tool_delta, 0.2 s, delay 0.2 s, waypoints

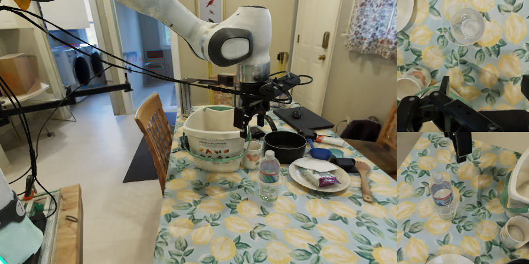R 150 320 648, 5 100 7, -72 8 -69, 84. Camera 600, -3 43 90, 100 6 0

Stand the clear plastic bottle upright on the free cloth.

R542486509505500517501
